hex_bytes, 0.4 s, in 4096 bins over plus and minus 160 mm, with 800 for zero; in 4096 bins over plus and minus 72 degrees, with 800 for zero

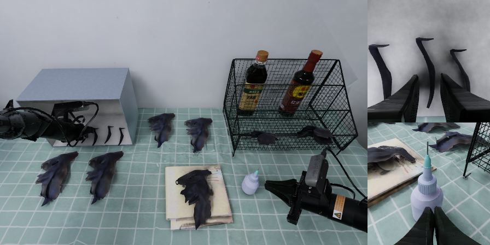R 237 496 241, -73 42 54, 58 -4 81, 3. L -355 532 444, 2 84 54, 99 -8 8, 21. Camera 561, 1 72 69, 100 -1 0

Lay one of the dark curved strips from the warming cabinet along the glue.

7F47FF805800800800FFF7FD7F8882800800800C78
